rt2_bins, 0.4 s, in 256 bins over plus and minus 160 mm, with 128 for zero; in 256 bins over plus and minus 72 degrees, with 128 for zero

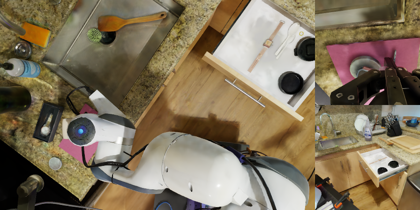R 232 558 26, -15 23 -96, -57 -82 -10, 1. Camera 424 258 850, -9 9 -99, 16 -98 -10

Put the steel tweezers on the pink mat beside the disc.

0 128 128 128 128 127 128 255
